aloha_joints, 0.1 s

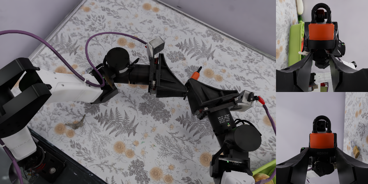R joints 23 108 50 59 -26 91, 409 -10 198, 65 76 0, 0 0 -100, 48. L joints -21 109 51 58 41 -91, 384 11 196, 47 -88 0, 0 0 100, 34. Camera 139 -6 762, 29 19 -94, 54 -84 0
[-0.370, 1.896, 0.882, 1.014, 0.722, -1.580, 0.36, 0.407, 1.882, 0.867, 1.028, -0.448, 1.585, 0.51]

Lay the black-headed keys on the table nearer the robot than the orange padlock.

[-0.374, 1.895, 0.887, 1.013, 0.719, -1.585, 0.37, 0.413, 1.880, 0.870, 1.023, -0.457, 1.585, 0.04]
